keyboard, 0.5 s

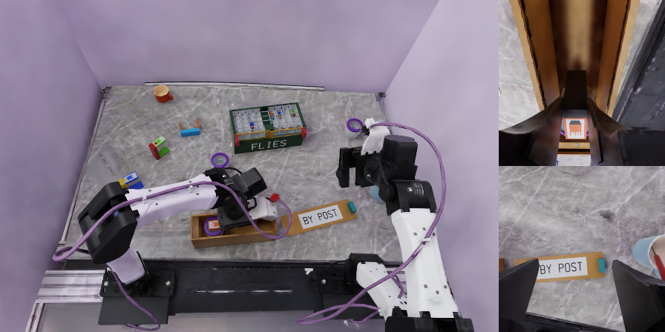R 301 727 419, -14 65 75, 98 0 19, 84. L -37 874 319, 19 98 2, 12 0 -99, 26. Camera 965, 2 86 51, 100 -2 0

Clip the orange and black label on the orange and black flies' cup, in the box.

R> r1 w1 L> a9 f4 s1 x26
